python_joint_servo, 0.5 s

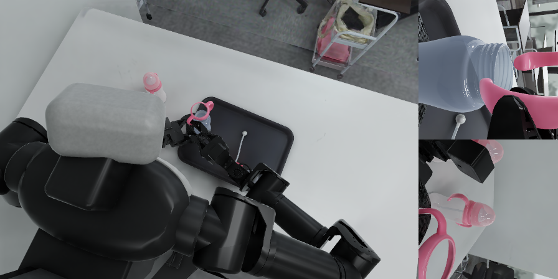R joints 2 -73 51 -133 -22 -11 -5, 287 -31 173, 50 84 -22, 86 -47 18, 6. L joints 17 21 -34 -113 2 11 -7, 347 -69 46, 66 -69 -29, -72 -69 0, 58. Camera 30 -186 986, 27 9 -96, 32 -95 0
right.servo_j([0.040, -1.269, 0.893, -2.322, -0.389, -0.194, -0.088])
right.gripper.move(0.006)
left.servo_j([0.305, 0.362, -0.586, -1.973, 0.033, 0.193, -0.126])
left.gripper.move(0.058)

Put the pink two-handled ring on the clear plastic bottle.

right.servo_j([0.104, -1.151, 0.863, -2.169, -0.320, -0.248, -0.035])
right.gripper.move(0.000)
left.gripper.move(0.018)
